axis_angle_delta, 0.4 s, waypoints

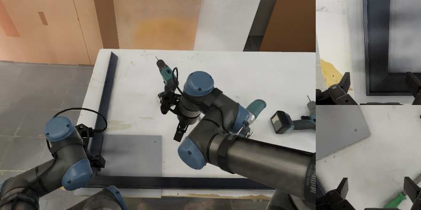R 379 -70 132, 10 6 -99, 91 -41 7, 87. L 245 294 55, 0 0 -100, -1 -100 0, 88. Camera -49 21 867, 60 1 -80, 1 -100 0

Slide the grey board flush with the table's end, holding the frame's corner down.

right position: -7.7 5.5 -9.9; rotation: -0.21 0.23 0.95 24.0
left position: 0.0 0.0 0.0; rotation: 0.50 0.27 0.83 0.1
